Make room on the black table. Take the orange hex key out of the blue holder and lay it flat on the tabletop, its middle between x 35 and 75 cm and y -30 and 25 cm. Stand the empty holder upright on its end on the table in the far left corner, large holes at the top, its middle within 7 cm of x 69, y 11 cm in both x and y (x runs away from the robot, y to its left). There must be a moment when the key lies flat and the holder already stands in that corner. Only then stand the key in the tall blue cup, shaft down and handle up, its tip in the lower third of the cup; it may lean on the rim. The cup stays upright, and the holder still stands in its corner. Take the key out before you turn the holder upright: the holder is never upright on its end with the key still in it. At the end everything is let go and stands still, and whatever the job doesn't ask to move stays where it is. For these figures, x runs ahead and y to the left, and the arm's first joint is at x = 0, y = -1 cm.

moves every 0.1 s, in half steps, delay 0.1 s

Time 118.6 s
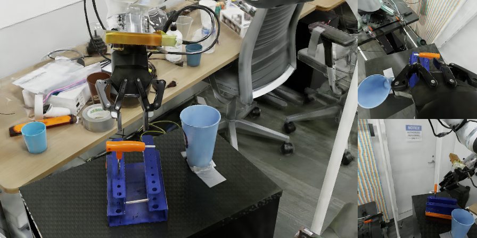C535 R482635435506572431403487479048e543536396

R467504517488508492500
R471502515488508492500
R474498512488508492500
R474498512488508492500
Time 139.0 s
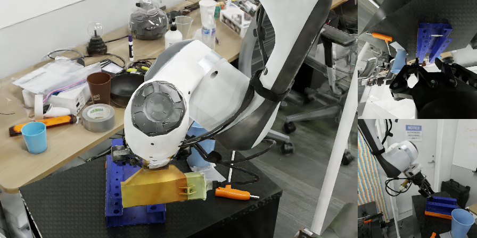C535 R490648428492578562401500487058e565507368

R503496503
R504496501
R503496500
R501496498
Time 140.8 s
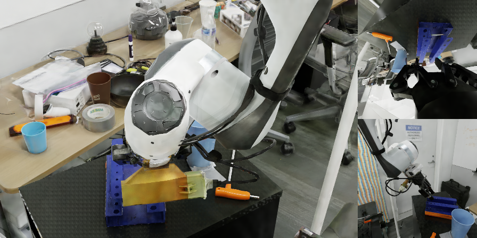C535 R491647428492578562401500487058e565507368

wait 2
R494520510
R489542525502502501500
R484560537
R478576547
R476580553
R476576553
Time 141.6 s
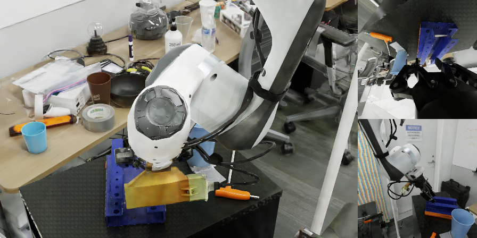C535 R491651431492578562401501486058e563508372

R476572550
R477566549502504504500
R479556543503504503500
R480548538505504504500
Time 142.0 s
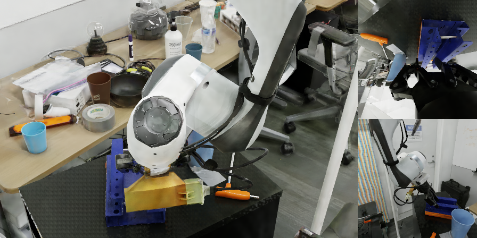C535 R490660437493579561401501487058e558514380

R481536528505502504500
R482528521505502504500
R486520517505502504460
R487516515505502504460
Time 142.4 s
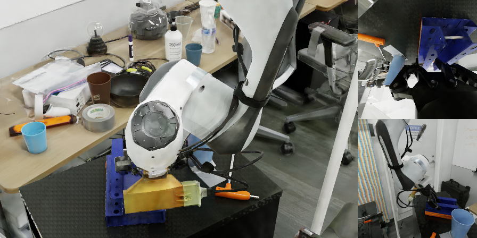C535 R490663439493579561401501487058e556517383

R488514514505502504460
R488514514505502504460
R491516511503502503466
R494514508502502501474
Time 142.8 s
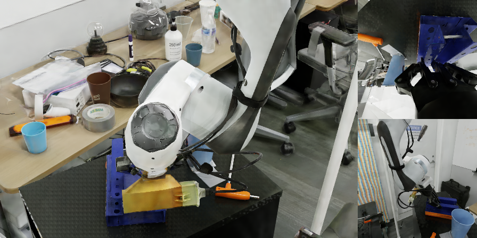C535 R489664440492578562401500487027e555517384

R495514503502502501474
R496514502500502500474
R497514500
R497514497
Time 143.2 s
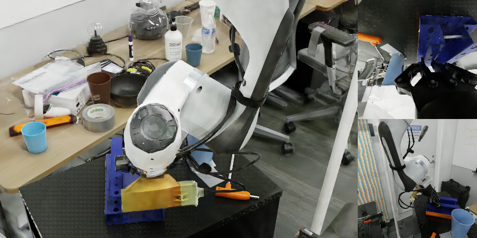C535 R488664441492577563401500488027e555518384

R498514496
R498514496
R503492490492502501490
R506468484485504503490
R504450483471508504490
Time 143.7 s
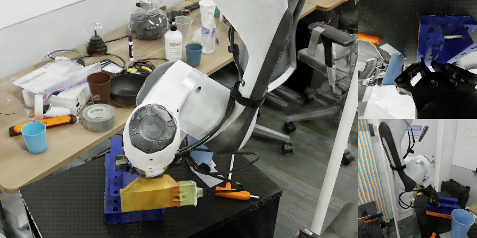C535 R488664441493578563401500489027e555518384

R501434483458510506490
R496420489451510511490
R491412495451508514490
R487412497453508515490
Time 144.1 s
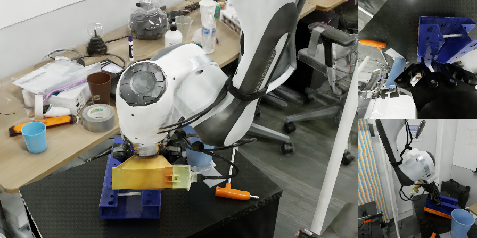C535 R488660440496589546400497498027e559515384

R484414494453506515490
R481420492456506515490
R479424490456506515490
R480430496457506513490
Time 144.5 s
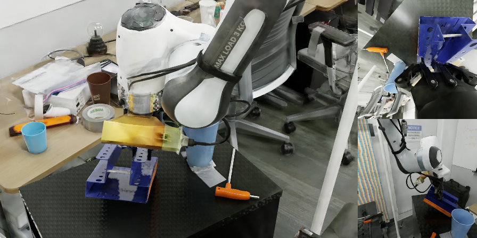C535 R485653439493598520401491508027e566513384

R479434500457506510490
R471440504456508512490
R463448503453508512490
R456456505451508514490e512524544
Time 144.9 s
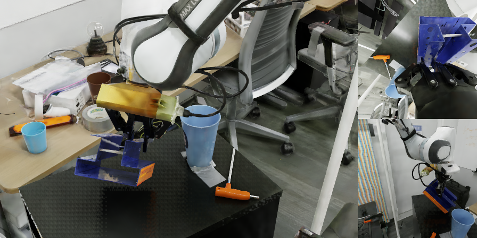C535 R483647438489599497402490518027e571513387

R454460505450508515490e507534553
R448464506450508515490
R448464506449510517490
R446464504449510517490
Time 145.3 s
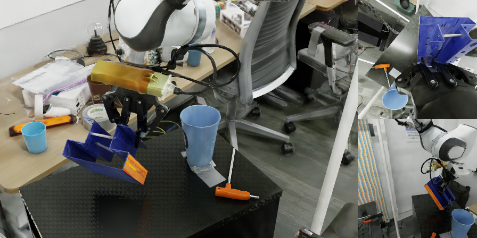C535 R479645438484595474404492528027e572518395

R445464506449510520490
R444466504448510521490
R442466506448512521490
R442466506448512521490
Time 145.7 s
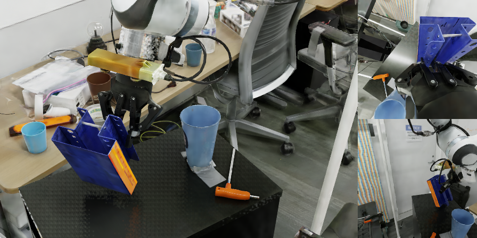C535 R475645438478586453407496537027e572528405

R444466507448512521490
R438470508453512521490
R434474509460510519490
R444468510471508515490
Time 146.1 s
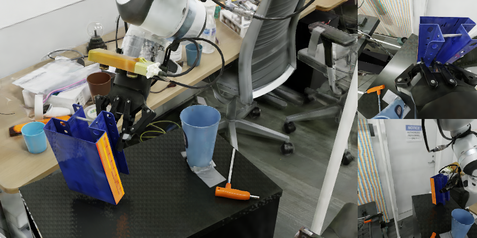C535 R470647437471573438410500543027e572538413

R448470508482504511490
R452470507489502509490
R455470504494500508490
R461470503496500507490
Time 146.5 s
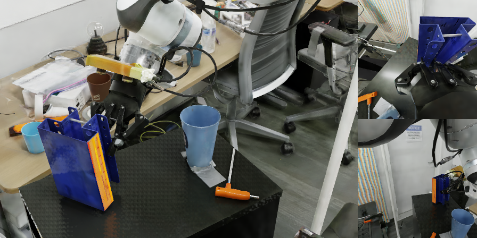C535 R465651438466565432411502546027e570548418

R466470505498500506490
R474466506
R478468510
R481472510
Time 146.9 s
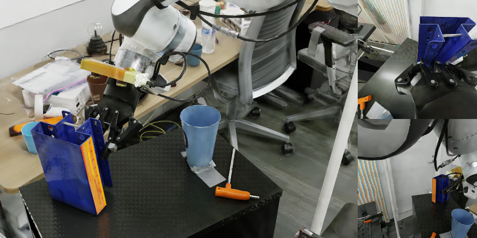C535 R462653438465564431411501546027e568551419

R484476510
R484474510
R487472510
R488472508
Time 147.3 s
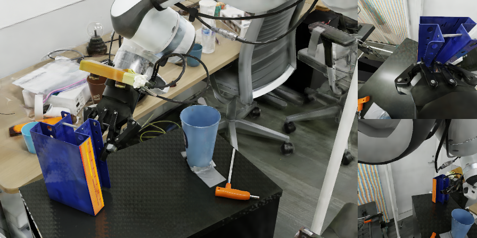C535 R461654438465563431411501546027e568553420

R489472507
R489472507
R489472507
R489472507
R493474505
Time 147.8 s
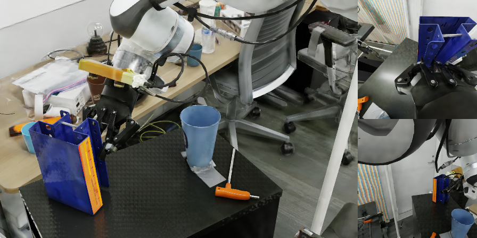C535 R460654438465563431411500546027e567553419

R499478502
R501482498
R504488498
R505494497
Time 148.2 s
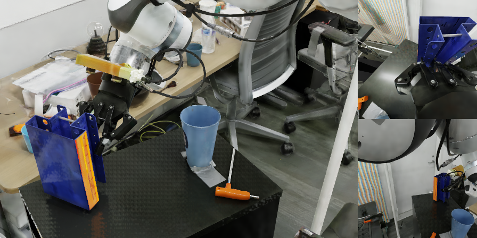C535 R459651439464563431411500546027e567553419

R505498497
R505502497
R504502495
R504502495
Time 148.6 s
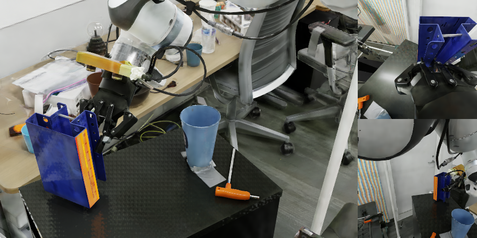C535 R459650439464563431411500546027e567552419

R504502495
hold
hold
hold
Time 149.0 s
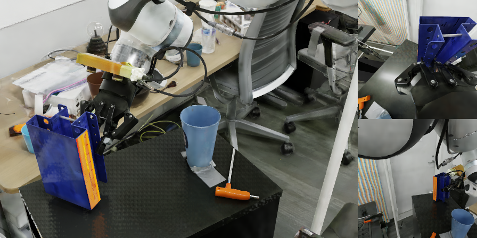C535 R460650439465563431411500546027e567552419

hold
hold
hold
hold
R497508503
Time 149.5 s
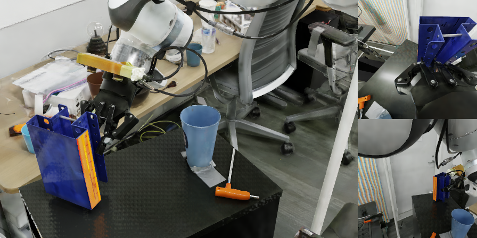C535 R460650439465563431411500545027e567551419

R497514503
R496514502
R496518502
R493522502
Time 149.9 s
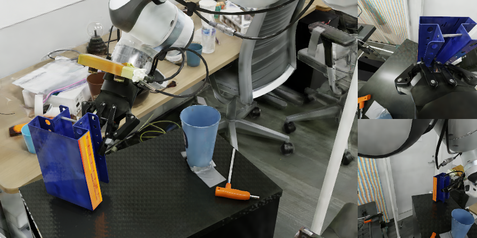C535 R461651439465563431411500545027e567551419

R490520502
R490522502
R487524502
R487526502
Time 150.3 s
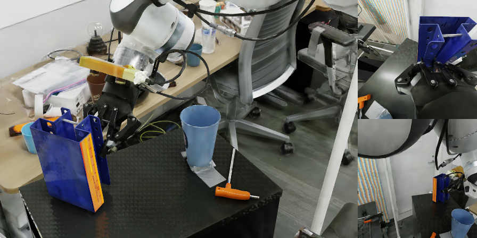C535 R461652439465563431411500545027e567551419

R486528504
R486528504
R485530503
R485530503
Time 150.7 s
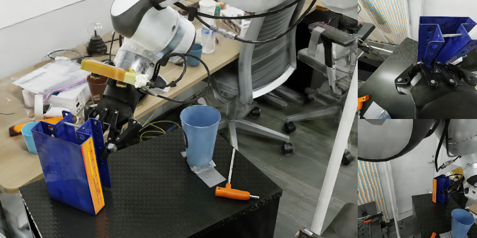C535 R462654438465563431411500545027e567552419

R485532505
R485536505
R485540505
R485542505
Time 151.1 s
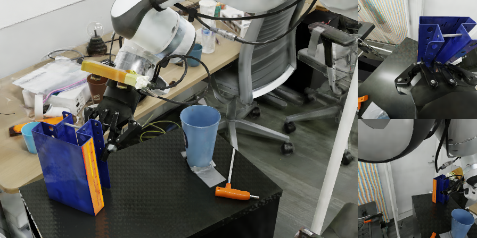C535 R462655438465563431411500545027e567553419

R485546505
R485546505
R500500500500500500490
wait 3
R500500500500500500528
R500500500500500500528
R500500500500500500527
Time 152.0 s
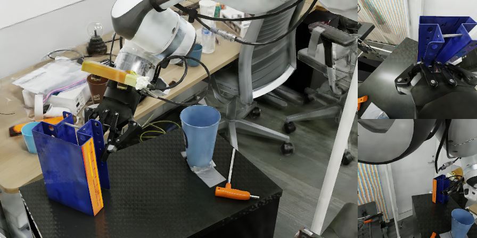C535 R461655438464562430411499545031e567553419

R501504498500500500518
R504510498500500497509
R504512498
R503510500
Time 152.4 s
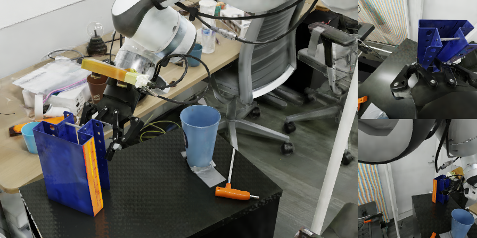C535 R461654438464562430411499545054e568553419

R502510501
R500508503
R500506503
R497506503
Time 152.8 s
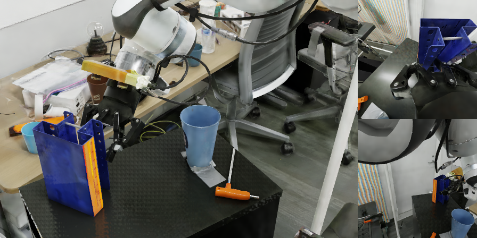C535 R462654438464562430411499545054e568553420

R497504503
R506488521
R516472537
R522462545511498496500
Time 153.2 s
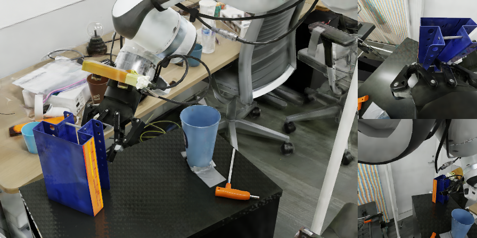C535 R462654439464563431411500545054e568552419

R529456546521496491500
R538454532533492486500
R547454522541490483500
R562462508548490481500
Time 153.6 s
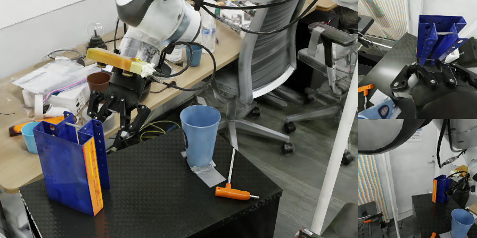C535 R465651446466568435411498545054e569550419

R577470500551490478500
R594482491554492477500
R607490486554492477500
R618498479554492477500
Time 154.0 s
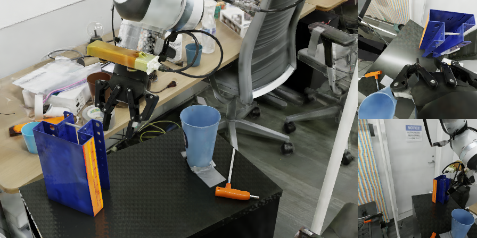C535 R471647448475584452408495539054e570536411

R624504475551494478500e511382383
R600502478538496483500
R599506477538496483500
R595510478540494484500
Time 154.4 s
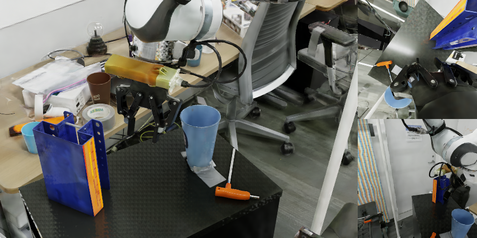C535 R487649446485595474406495535054e572521398

R582510478536494486500
R586514473536494486495
R589516476539494486495
R582516478534494487500
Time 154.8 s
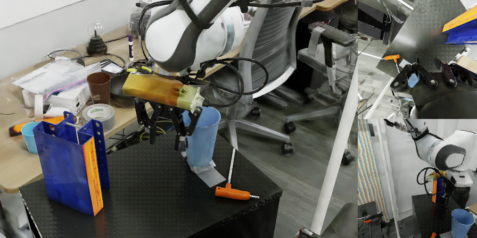C535 R499653445493599490405496532051e573514390

R585518475536494489500
R585520475537494487500
R576518476533494489500
R575518474533494489500
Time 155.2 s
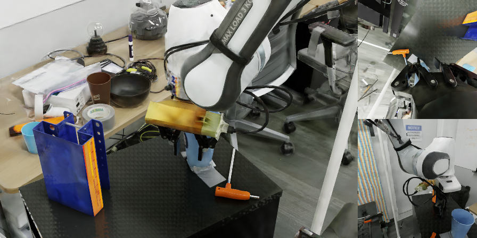C535 R511658443500600508404498528049e573511384

R568514476532494490500
R561510481531496492500
R544504482522496495500
R533500486518498497500
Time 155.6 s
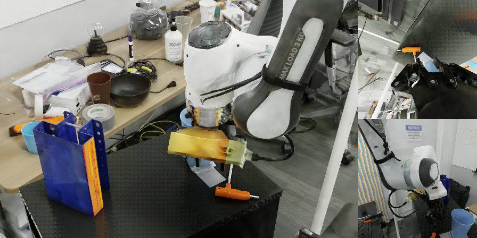C535 R522662440506597524403500525049e572510381

R526496491518496497500
R522496493517496499500
R521496494515498497500
R518496494513498498500
